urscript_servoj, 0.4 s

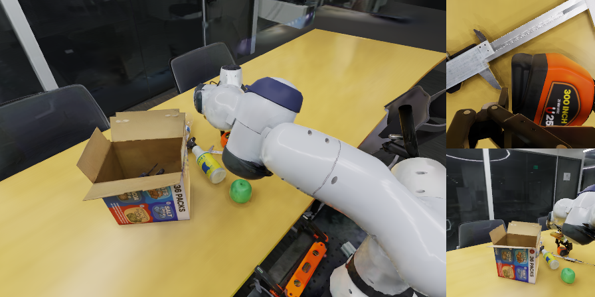R joints 25 73 -59 -83 66 118 36, 673 -208 23, 0 -1 -100, 99 11 0, 90. Camera 57 422 780, 54 -51 -67, -69 -73 0
servoj([0.4403, 1.2799, -1.0332, -1.4415, 1.1471, 2.0614, 0.6341])
rq_move(0)

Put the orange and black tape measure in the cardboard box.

servoj([0.4384, 1.2748, -1.0297, -1.4415, 1.1471, 2.0614, 0.6285])
rq_move(11)
